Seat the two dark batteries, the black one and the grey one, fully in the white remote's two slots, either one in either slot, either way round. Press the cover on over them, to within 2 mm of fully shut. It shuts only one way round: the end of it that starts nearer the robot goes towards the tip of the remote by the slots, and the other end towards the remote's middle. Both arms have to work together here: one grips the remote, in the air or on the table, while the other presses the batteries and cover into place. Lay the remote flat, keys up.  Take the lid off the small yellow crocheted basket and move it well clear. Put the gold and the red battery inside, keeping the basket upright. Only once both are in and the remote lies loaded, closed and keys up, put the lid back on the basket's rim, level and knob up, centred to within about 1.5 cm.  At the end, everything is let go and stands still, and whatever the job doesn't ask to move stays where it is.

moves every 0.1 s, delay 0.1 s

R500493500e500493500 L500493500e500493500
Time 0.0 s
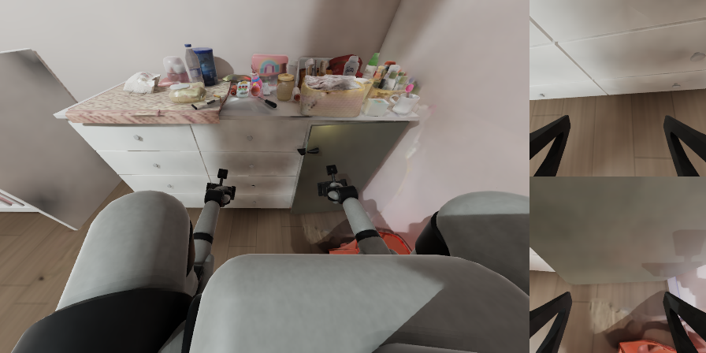C547 R585657382512566574598480502089e575604264 L446662379487568572598520498089e456605264

R498485502e500486501 L498489497e499486499
R498479502e500480501 L497483497e499480498
R498476502e500478501 L498480498e499478499
R498476501e500477501 L499479499e499478499
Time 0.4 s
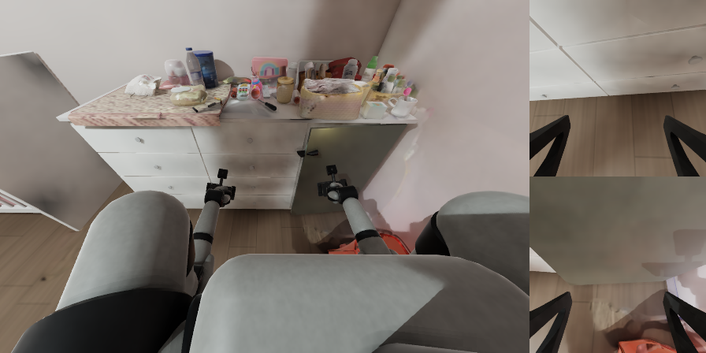C546 R584659380512566574598480502089e575607263 L445664377487568572598520499089e456608262

R498476501e500477501 L499479499e500478499
R499476502e500477501 L498480498e500478499
R499476502e500477501 L498480498e499478499
R498476502e500477501 L498480498e499478499
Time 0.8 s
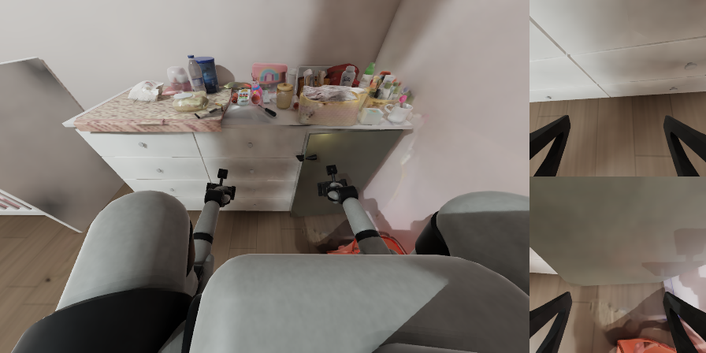C546 R584654385512566574598480503089e575602267 L444659381487568572598520499089e456603266

R498477501e500478501 L499480498e499478499
R499476501e500478501 L499481498e499478499
R499476502e500477501 L498480498e499478499
R498476502e500477501 L498480498e499478499
